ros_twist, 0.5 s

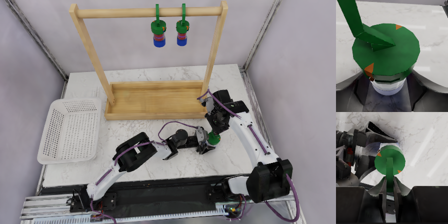R 248 -265 149, 26 9 -96, 39 -92 2, 10. L 243 -266 30, 8 -99 -8, -100 -8 1, 56. Camera -105 -36 965, 50 -2 -87, -6 -100 -1

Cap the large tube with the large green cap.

right_twist: {linear: {x: 0.000, y: 0.002, z: -0.004}, angular: {x: 0.00, y: 0.00, z: 0.00}}
right_gripper: {position: 0.000}
left_twist: {linear: {x: 0.000, y: 0.000, z: 0.000}, angular: {x: 0.00, y: 0.00, z: 0.00}}
left_gripper: {position: 0.016}
